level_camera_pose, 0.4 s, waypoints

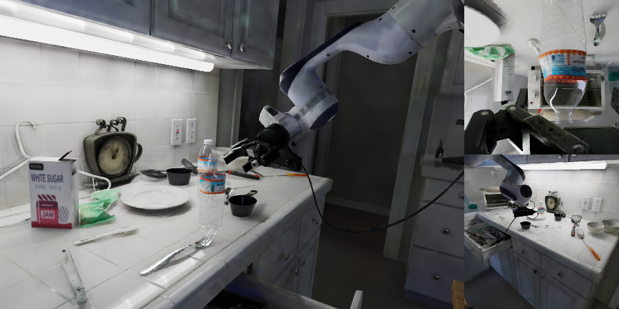R 15 181 780, -75 47 -47, 54 1 -84, 85. Camera 341, 1 19 98, 100 -7 0
R504545445425547453554501416085

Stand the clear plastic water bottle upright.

R505544444425547453553499415085
